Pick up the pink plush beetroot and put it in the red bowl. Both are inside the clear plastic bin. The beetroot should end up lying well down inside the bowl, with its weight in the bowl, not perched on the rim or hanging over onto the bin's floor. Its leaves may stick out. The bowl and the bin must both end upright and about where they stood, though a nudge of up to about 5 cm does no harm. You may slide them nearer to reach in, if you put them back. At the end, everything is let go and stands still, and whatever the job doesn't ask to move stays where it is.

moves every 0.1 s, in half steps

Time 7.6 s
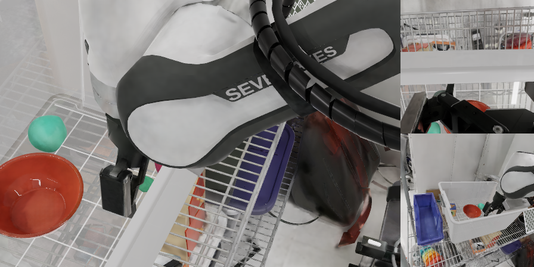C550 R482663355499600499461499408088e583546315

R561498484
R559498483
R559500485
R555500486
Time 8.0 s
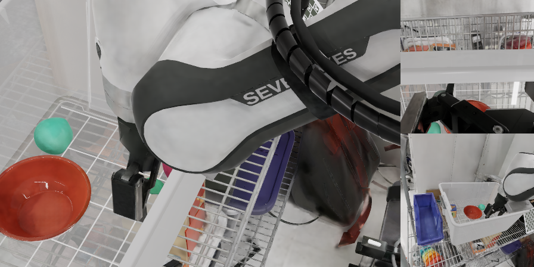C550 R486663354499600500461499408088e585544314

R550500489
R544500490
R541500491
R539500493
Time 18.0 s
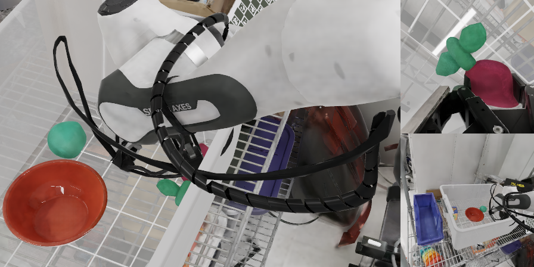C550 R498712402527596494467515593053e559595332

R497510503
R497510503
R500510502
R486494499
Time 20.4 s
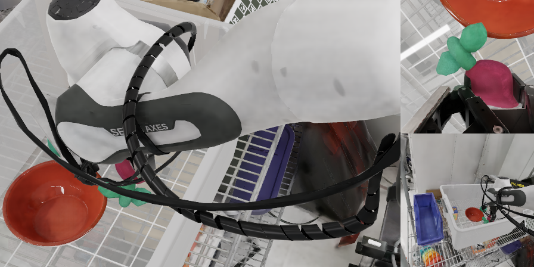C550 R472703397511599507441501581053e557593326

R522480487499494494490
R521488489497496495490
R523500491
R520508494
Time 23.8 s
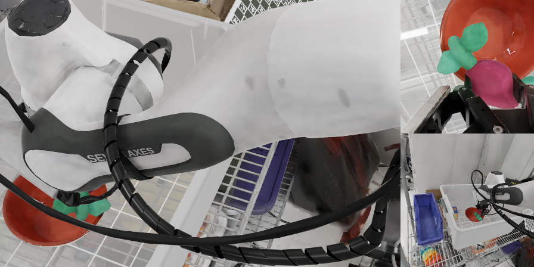C550 R451695386495599513417488555052e555592322

R444528485509470514490
R452532487509474512490
R453532489507476512490
R466524494506482510490
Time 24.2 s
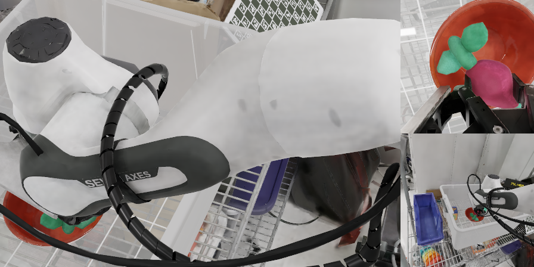C550 R446699383489598514413483547052e554595321

R474524496506488508490
R478522499505492505490
R480522499505492505490
R480522499503494503490
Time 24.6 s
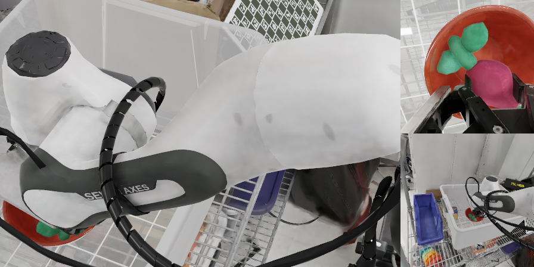C550 R443702382487598515412481544052e554599321

R482522500503494503490
R485522501503494503490
R489522502503496503490
R491522502
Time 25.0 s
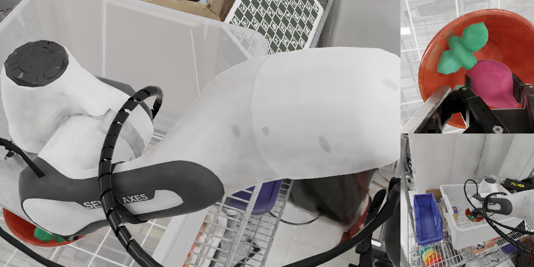C550 R442705382486598515412481543051e553603322

R493518503501496502523
R494514501501496502523
R496510501501496502523
R496508499501496502516
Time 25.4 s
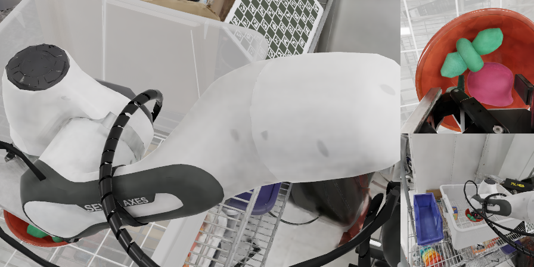C550 R442706382486598515412481543071e553604322

R494504501501496502507
R494502501
R494502501
R496502501
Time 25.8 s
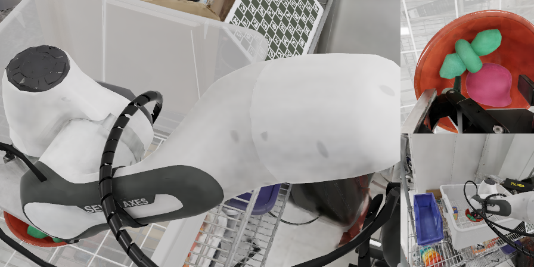C550 R441707382485598515411480542074e553604322

hold
hold
hold
hold
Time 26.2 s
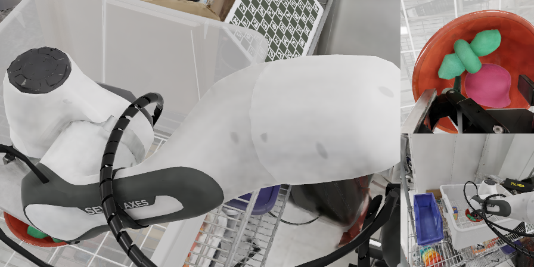C550 R441707382484598516411479541074e553604322

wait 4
R507476496
R514454491
R529426480501488496500
R548404470499474494500
R563396461498462489500
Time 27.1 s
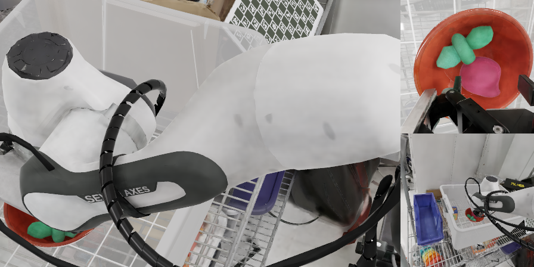C550 R441699382483597516408478534074e554597321

R574398456496454489500
R580406455497450487500
R584416456497448487500
R586424459497448487500
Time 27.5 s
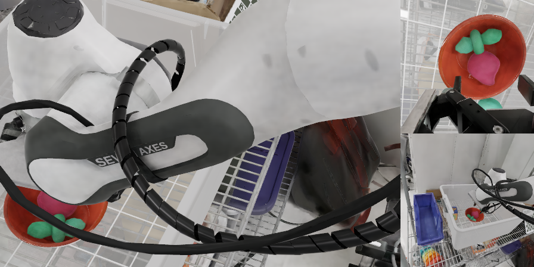C550 R447686377484598512402482509074e558580320

R587428461496448489500
R587430463496448489500
R586432465496448489500
R586432465497448487506
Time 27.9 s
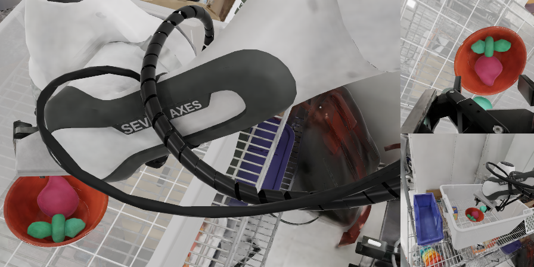C550 R453678374484598508402485485074e564569320

R588432465497448487506
R590432466497448485508
R590432468497448485500
R592432468497448485505
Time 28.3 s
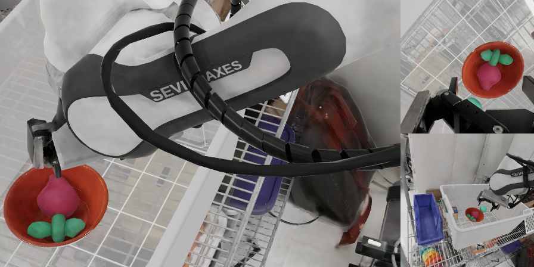C550 R462667369488599504411491455083e572558320

R594434469499448487500
R596434469499448487500
R600434468499448487500
R604434467499450485500
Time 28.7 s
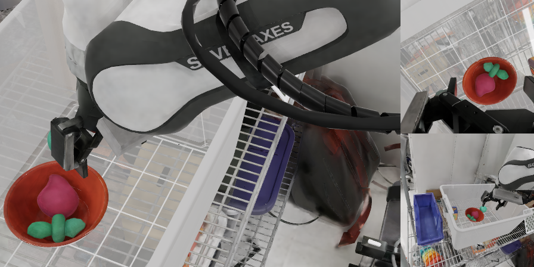C550 R472659365491600502427495432086e580550318

R607434466499450485500
R612438463499452485500
R616444462499454487500
R600456468498464489500
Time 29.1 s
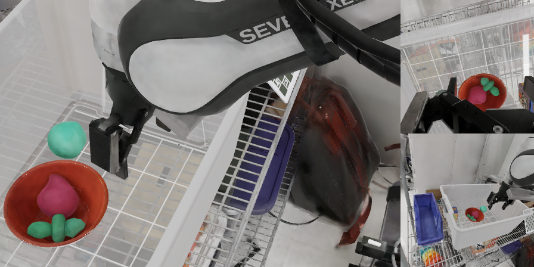C550 R483651360496600500447498415086e588543315

R604470467500470492500
R607480464500474492500
R605488463499478494500
R606504459499488496500
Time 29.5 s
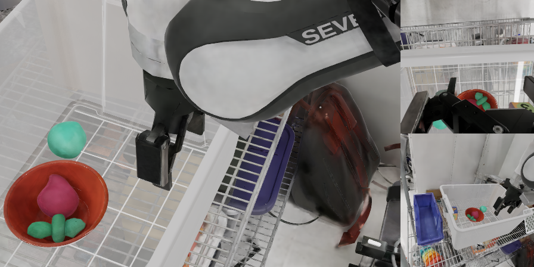C550 R495649354500600500460500408086e597537311

R604518461
R583518470
R570532475
R558540479
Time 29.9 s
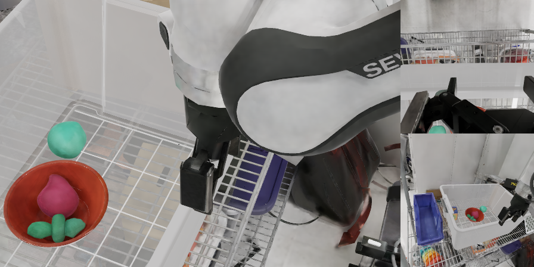C550 R505653349502600500462500407086e602534308

R538546488
R519548498
R491534512
R468524523
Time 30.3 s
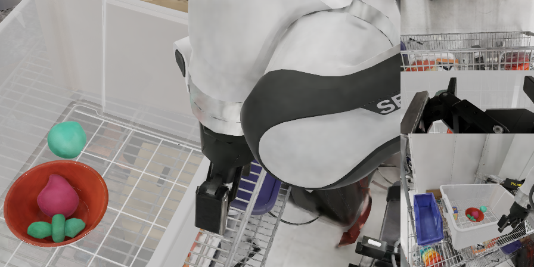C550 R507659347501600500463500407086e602534308

R454514528
R447508533
R436504536
R429502541
